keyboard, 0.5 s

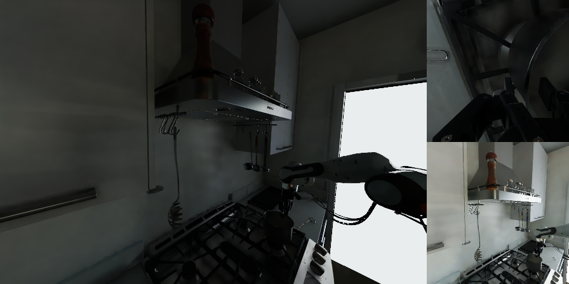R 462 532 811, -18 98 -10, -84 -21 -50, 36. Camera 677, 0 9 100, 100 -2 0

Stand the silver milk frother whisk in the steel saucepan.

> r2 x1
